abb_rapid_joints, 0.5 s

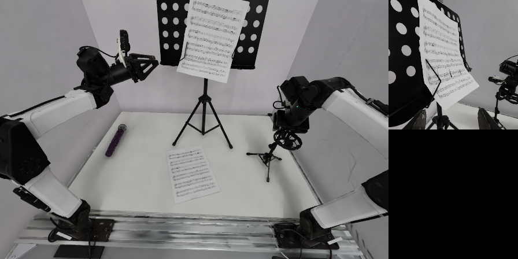R joints 16 81 90 -76 15 27, 306 -354 259, 41 -14 -90, 23 97 -5, 63. L joints -15 90 84 29 50 -18, 396 160 487, 39 -89 23, -92 -39 1, 56. Camera -178 1 665, 76 1 -65, 3 -100 1
T_ROB_R: MoveAbsJ [16.4,81.4,89.9,-76.0,14.7,26.6], vmax, fine, tool0;
T_ROB_R: g_MoveTo 62.7;
T_ROB_L: MoveAbsJ [-14.9,90.3,84.2,28.6,49.9,-18.1], vmax, fine, tool0;
T_ROB_L: g_MoveTo 56.2;

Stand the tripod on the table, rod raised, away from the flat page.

T_ROB_R: MoveAbsJ [17.5,79.9,90.0,-73.9,16.2,28.3], vmax, fine, tool0;
T_ROB_R: g_MoveTo 65.8;
T_ROB_L: MoveAbsJ [-28.6,89.3,63.3,57.8,26.8,-35.9], vmax, fine, tool0;
T_ROB_L: g_MoveTo 46.6;
